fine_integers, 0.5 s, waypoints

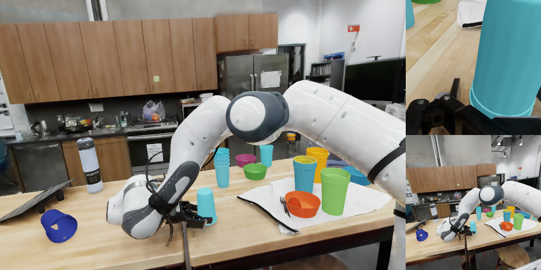R 462 300 18, 15 -92 -36, -98 -17 2, 88. Camera -199 452 489, 94 -23 -24, -26 -96 -8
46184,30010,1798,16334,-13530,10948,8800

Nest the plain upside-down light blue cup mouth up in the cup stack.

45884,29013,1579,16332,-13714,11061,8800
